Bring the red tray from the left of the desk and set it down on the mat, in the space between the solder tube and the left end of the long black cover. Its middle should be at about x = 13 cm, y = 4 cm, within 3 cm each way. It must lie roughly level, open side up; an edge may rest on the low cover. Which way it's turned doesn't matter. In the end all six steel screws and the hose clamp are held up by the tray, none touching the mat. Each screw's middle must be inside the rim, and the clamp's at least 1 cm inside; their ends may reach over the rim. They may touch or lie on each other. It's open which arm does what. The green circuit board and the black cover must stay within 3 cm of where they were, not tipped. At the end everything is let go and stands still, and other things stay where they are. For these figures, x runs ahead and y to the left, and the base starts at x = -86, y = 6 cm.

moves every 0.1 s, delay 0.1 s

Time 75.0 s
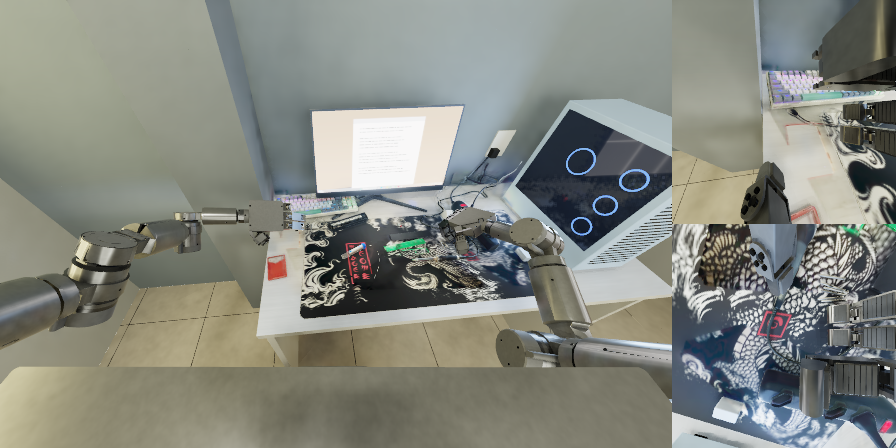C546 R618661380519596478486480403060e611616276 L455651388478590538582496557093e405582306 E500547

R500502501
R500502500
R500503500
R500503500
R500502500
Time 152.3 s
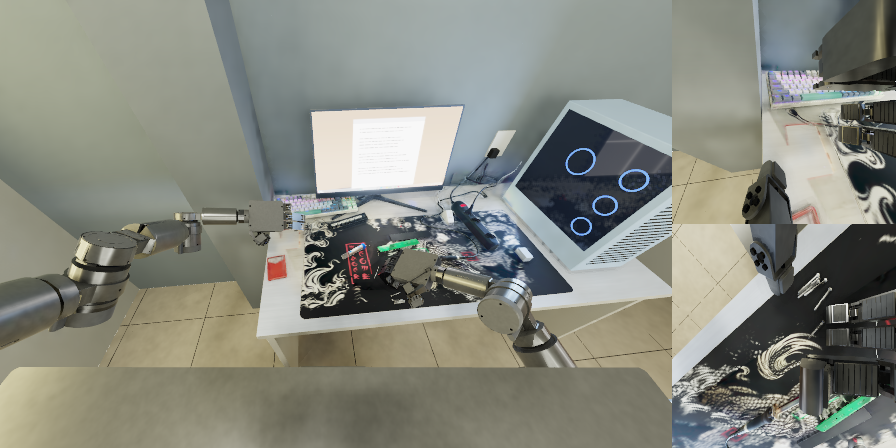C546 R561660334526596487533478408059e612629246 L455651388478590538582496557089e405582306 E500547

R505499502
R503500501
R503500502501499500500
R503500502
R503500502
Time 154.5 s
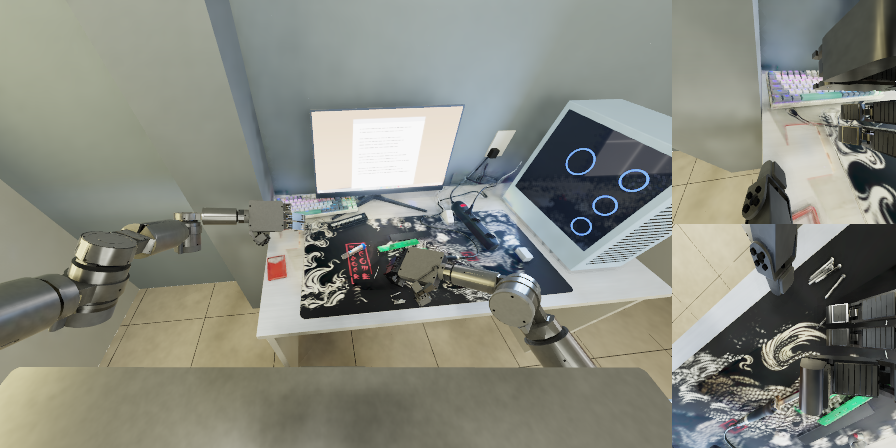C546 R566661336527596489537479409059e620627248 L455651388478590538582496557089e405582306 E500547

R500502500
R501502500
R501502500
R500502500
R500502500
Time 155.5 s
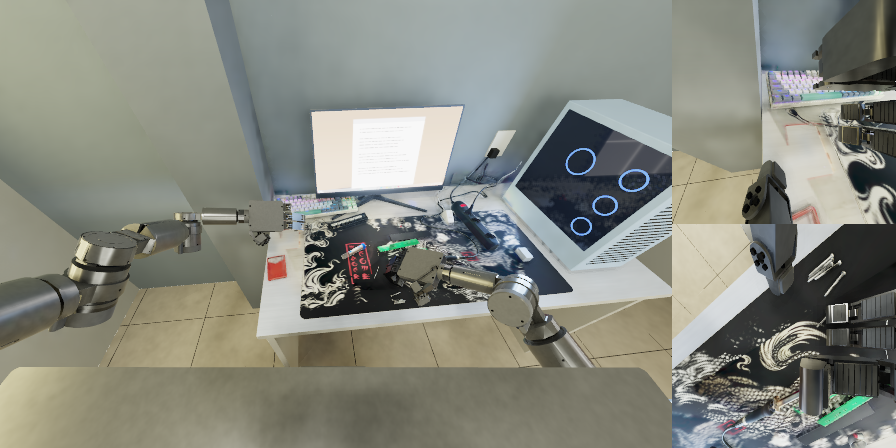C546 R566662337526596489537480409058e619627248 L455651388478590538582496557089e405582306 E500547

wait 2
R500501500
R500502500
R497502499
R495501498
R495501498
R495500498
R495500498
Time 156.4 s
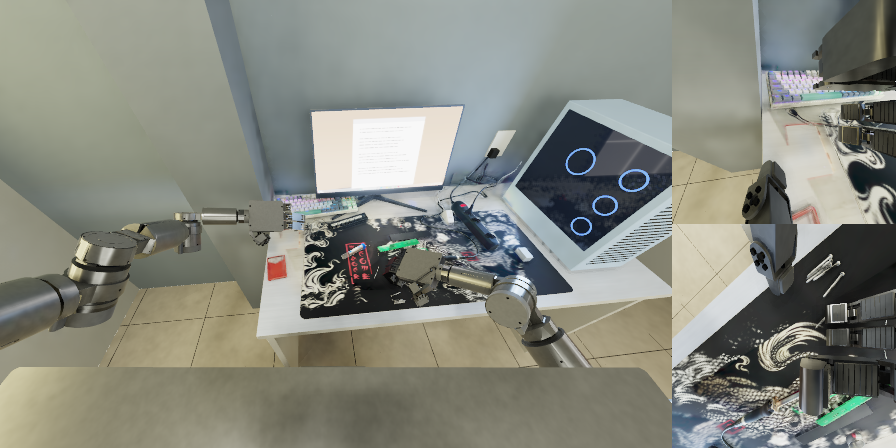C546 R564662336527596490537480409057e618628248 L455651388478590538582496557089e405582306 E500547

R495501498
R496501498
R497501498
R497501499
R497500499
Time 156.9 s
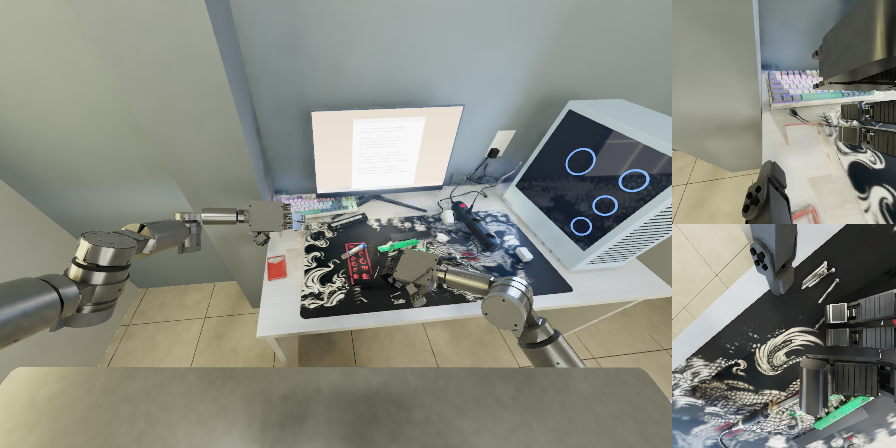C546 R562662336527596490537480409057e617628247 L455651388478590538582496557089e405582306 E500547

R497500499
R497501499
R498501499
R498500499
R497500498
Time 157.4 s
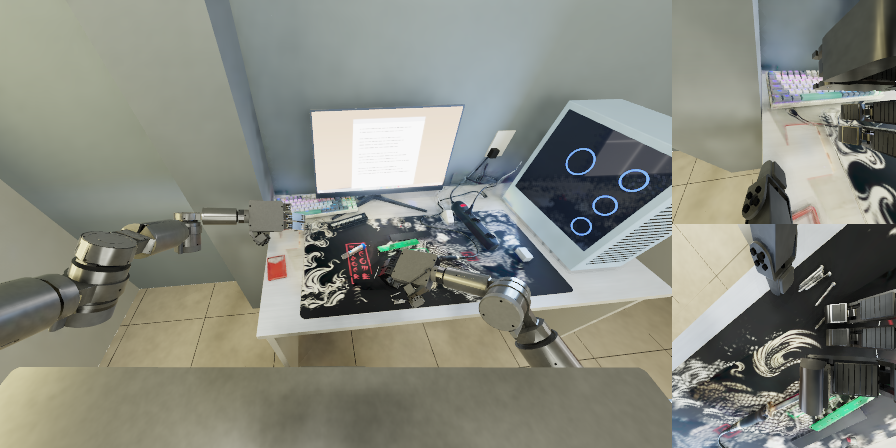C546 R561662335527596490537480409057e615628247 L455651388478590538582496557089e405582306 E500547

R497500498
R498501499
R498501499
R497500499
R497501499
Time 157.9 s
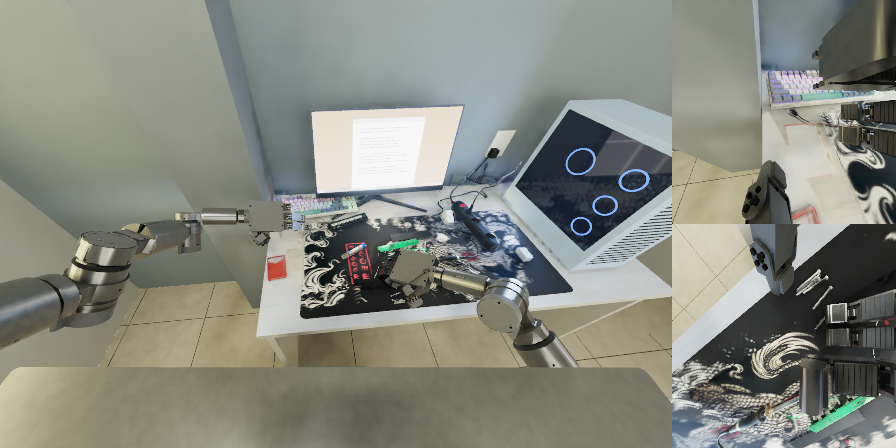C546 R560662335527596490537480409058e614629247 L455651388478590538582496557089e405582306 E500547

R498501499
hold
hold
hold
hold
R500500500
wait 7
R501496501
R502491503500498500500
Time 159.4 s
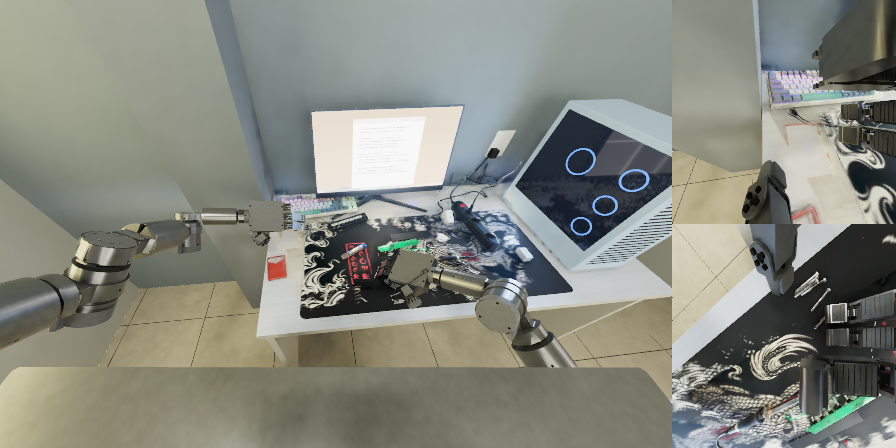C546 R559662334527596489537479409058e615628248 L455651388478590538582496557089e405582306 E500547

R503493507500492500500
R503496511500488500500
R503498508500493500500
R503498507500493500500
R503499508500491500500
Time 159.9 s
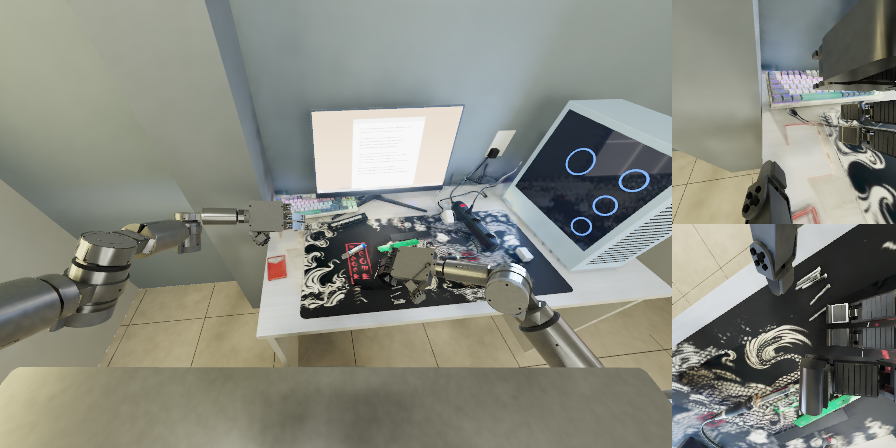C546 R560661337528596492550478416059e623624257 L456651388478590538582496557089e405582306 E500547

R503498509500491500500
R503498508500492501500
R503498507500493501500
R502498507500493500500
R502498506500493500500
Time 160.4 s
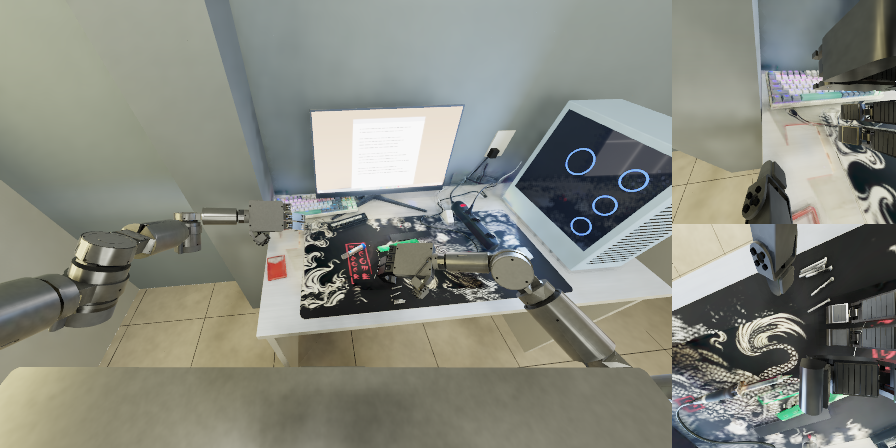C546 R561660341529596497561479424059e628620265 L455651388478590538582496557089e405582306 E500547

R502498505500494500500
R501499505500495500500
R501499505500496500500
R501499503
R501499502500497500500
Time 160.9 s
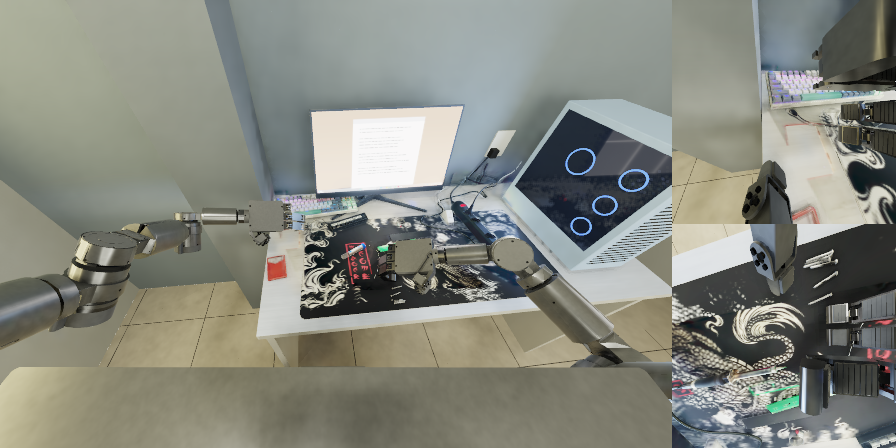C546 R562659343529596499568479430059e630615272 L455651388478590538582496557089e405582306 E500547

R501500503500495500500
R501500504500495501500
R501500503500496501500
R501500502499496500500
R500500503500496500500
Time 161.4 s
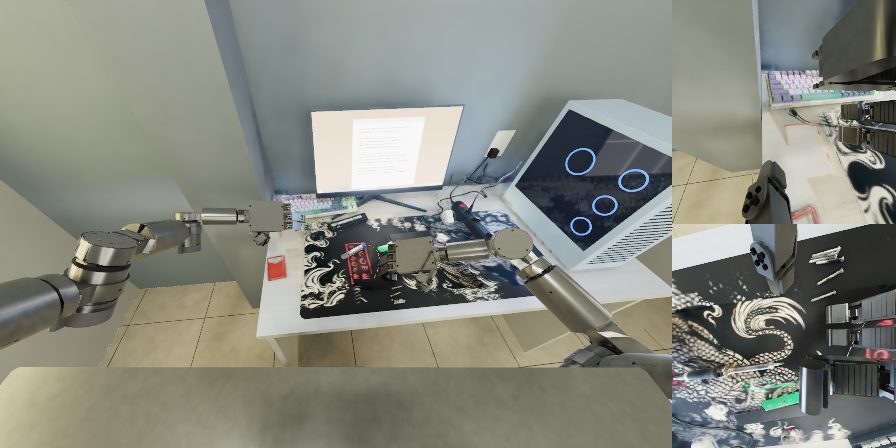C546 R563660344529596501573479435059e630613275 L455651388478590538582496557089e405582306 E500547

R500500503500496500500
R501500503500497500500
R501499502
R500500501500498500500
R500501502500497500500
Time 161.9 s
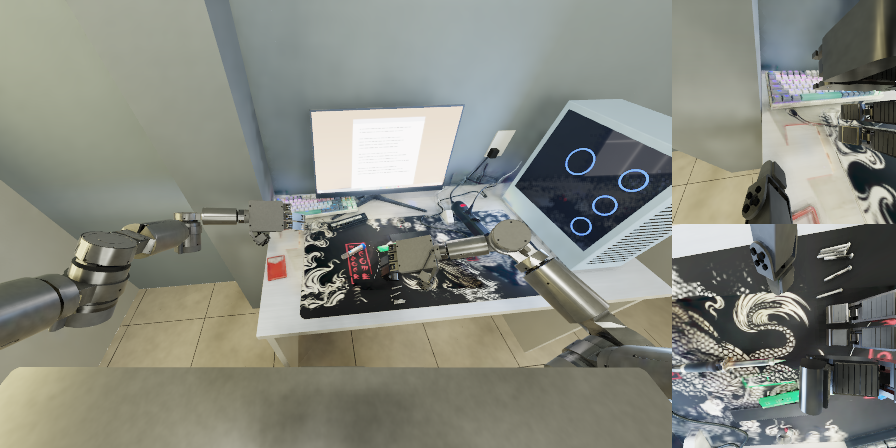C546 R564661346530595503576478439059e630611278 L455651388478590538582496557089e405582306 E500547

R500501503500497500500
R500501502
R501501502500498500500
R501501502500497500500
hold
